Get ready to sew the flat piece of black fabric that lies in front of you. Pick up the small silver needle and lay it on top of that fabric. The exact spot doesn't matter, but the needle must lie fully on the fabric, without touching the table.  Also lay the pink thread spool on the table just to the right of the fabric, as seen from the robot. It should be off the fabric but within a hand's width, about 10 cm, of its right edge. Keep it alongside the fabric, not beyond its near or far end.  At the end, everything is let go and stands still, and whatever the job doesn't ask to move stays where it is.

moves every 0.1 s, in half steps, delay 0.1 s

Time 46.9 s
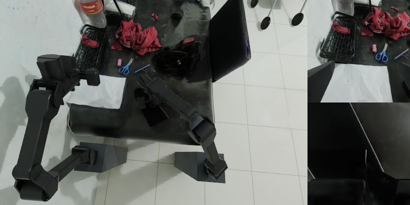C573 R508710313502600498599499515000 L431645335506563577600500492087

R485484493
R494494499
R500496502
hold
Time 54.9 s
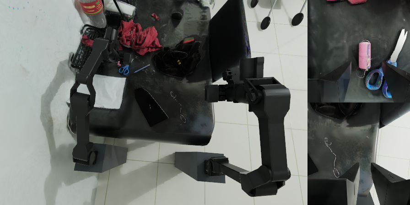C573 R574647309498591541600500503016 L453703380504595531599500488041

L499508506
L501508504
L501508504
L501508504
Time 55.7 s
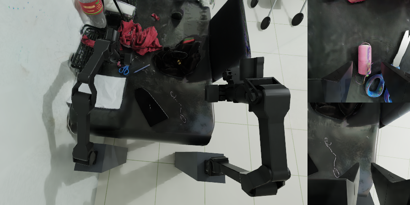C573 R574647309498591541600500503016 L453706381504595531599500488038

L499508504
L501508504
L501508504502502500500
L501510504
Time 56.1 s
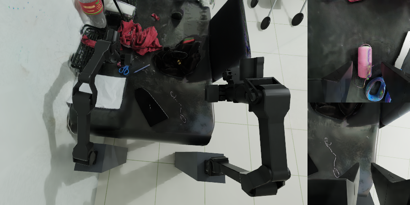C573 R574647309498591541600500503016 L454708381504595531599500488038

L501508504
L499506504
L499506504
L501508504
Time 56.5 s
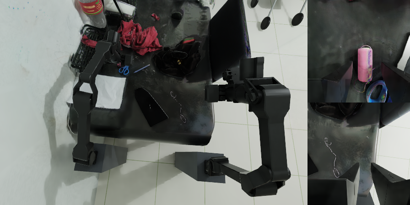C573 R574647309498591541600500503016 L454710382504595532599500487038

L501508504
L501508504
L500504502
hold
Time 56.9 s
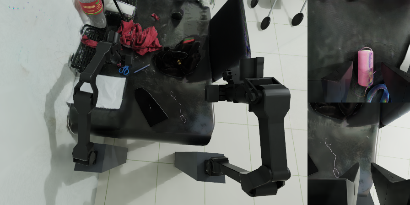C573 R574647309498591541600500503016 L454711383504595532599500487038

hold
hold
L500500500500502500495
L500500500500502500495
L500500500500500500493
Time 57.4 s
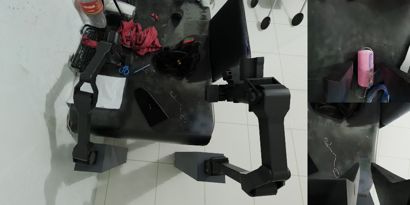C573 R574647309498591541600500503016 L454711383504595532599500487033

L500500500500500500493
L498500500500500500493
L500502500498500500493
L500500500500500500493
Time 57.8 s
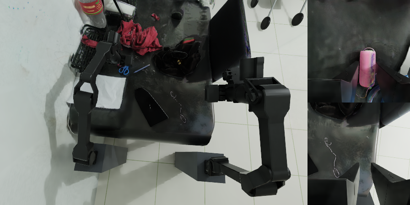C573 R574647309498591541600500503016 L454711383504595532599500486021

L500498500500500500493
L502500500500500500493
L502498502500500500495
L500500500500500500495
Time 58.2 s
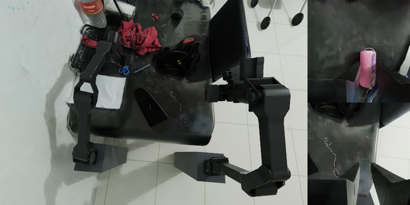C573 R574647309498591541600500503016 L454711383504595532599500486018

L501484494500500500507
L503470486
L505444466
L510428449
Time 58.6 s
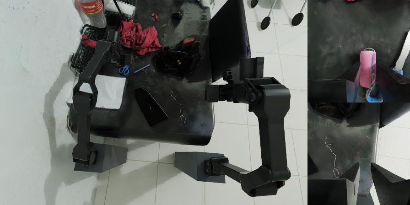C573 R574647309498591541600500503016 L454707381505595531599500486018

L507452465
L502484488
L496502499
hold
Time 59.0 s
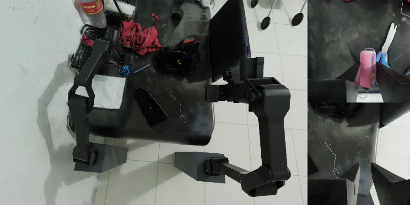C573 R574647309498591541600500503016 L455699375505595532599499486018

hold
hold
L509502498
L526502493498498500500
L553506480496496499500
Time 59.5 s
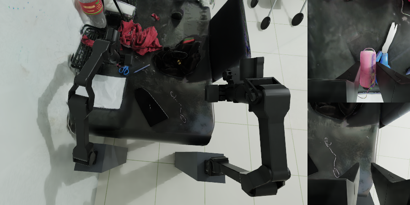C573 R574647309498591541600500503016 L456699375505595531599500486018

L580508469496492499500
L598510456496490499500
L614510441496488501500
L624512429496488501500
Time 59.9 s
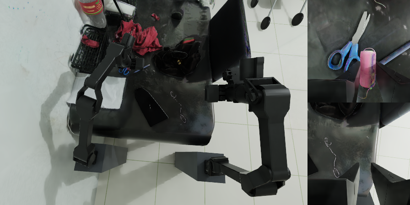C573 R574647309498591541600500503016 L473701368503596529600499492018

L629512417496486501500
L629510407498486500500
L624508398500486502500
L616510390502486502500
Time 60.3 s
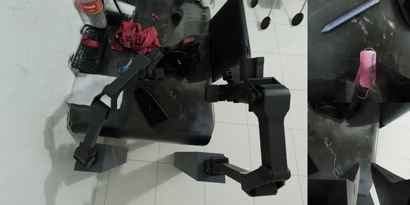C573 R574647309498591541600500503016 L498703351499596527600501501018

L604508388502486500500
L591508392504488501500
L577504399506490501500
L563504407506492501500
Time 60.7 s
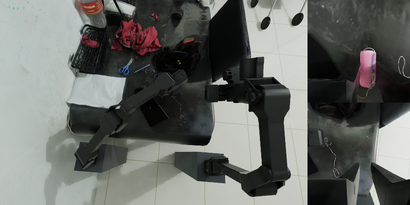C573 R574647309498591541600500503016 L518705329495596529599503510018

L548504422504492499500
L534504443504494499500
L519502467
L507500487
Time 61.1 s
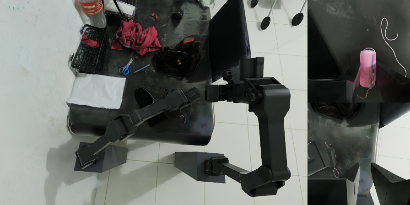C573 R574647309498591541600500503016 L527705315493595532599502515018

hold
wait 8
L504510501
L510522502
L512530502
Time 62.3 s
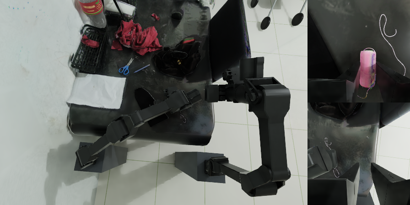C573 R574647309498591541600500503016 L528706314493594532599502515018

L506520501
L504514501
L504514501
L504510503500498500517
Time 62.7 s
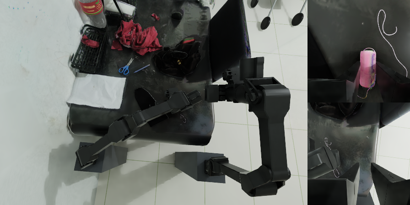C573 R574647309498591541600500503016 L529710315493594532599502515018

L502506500500498500517
L500500500500500500511
hold
hold
